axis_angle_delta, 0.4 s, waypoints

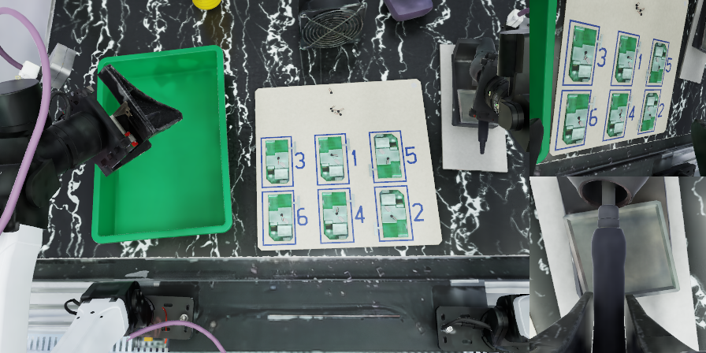R 381 -295 83, 61 -13 -78, -21 -98 0, 17. L 258 228 257, 68 -41 -61, 19 -71 68, 87. Camera 3 11 850, 29 9 -95, 4 -100 -8

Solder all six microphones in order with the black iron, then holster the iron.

right position: 2.0 -0.3 -0.4; rotation: 0.30 0.11 0.95 0.6; gripper: 1.4
left position: 0.0 -0.1 0.1; rotation: -0.54 -0.34 -0.77 0.4; gripper: 8.8
